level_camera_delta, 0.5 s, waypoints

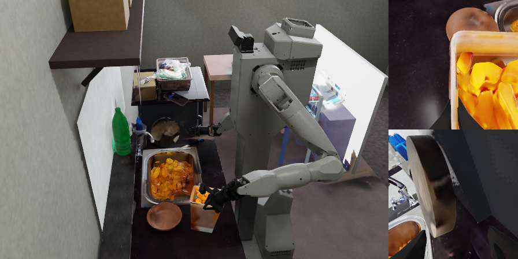R -48 1329 1929, -99 9 14, 17 40 90, 64. L 51 1175 1088, -62 76 20, 21 -8 97, 5. Camera 1419, 0 56 83, 100 0 0

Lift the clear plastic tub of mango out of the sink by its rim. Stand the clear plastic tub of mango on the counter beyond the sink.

R501500498500499500502 L526504425501483498495
